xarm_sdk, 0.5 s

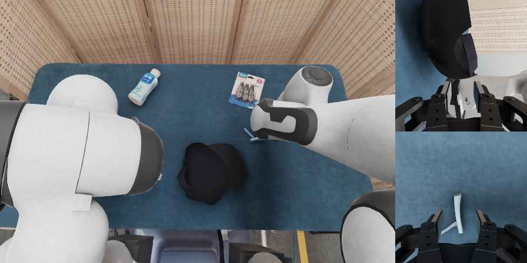R 475 -269 99, 0 -1 -100, -99 -14 0, 40. L 276 126 115, -24 -95 -21, -6 -20 98, 29. Camera 145 -16 843, 38 2 -92, 7 -100 1
right.set_servo_cartesian([475.4, -269.3, 99.4, 179.9, -0.3, -81.9])
right.set_gripper_position(401)
left.set_servo_cartesian([276.0, 126.3, 115.3, 102.3, -0.7, -14.1])
left.set_gripper_position(287)

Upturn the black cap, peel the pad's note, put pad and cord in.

right.set_servo_cartesian([477.5, -268.6, 97.0, 180.0, -0.1, -81.9])
right.set_gripper_position(402)
left.set_servo_cartesian([273.0, 123.5, 115.9, 101.8, 0.0, -13.8])
